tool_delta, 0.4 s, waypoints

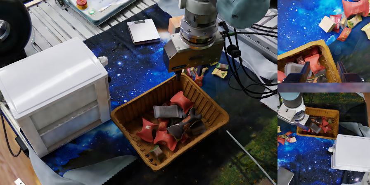R 152 620 543, 4 100 1, 97 -4 23, 56. Camera 724, 1 79 61, 100 -1 0

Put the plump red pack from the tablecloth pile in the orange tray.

R616569510491492601501
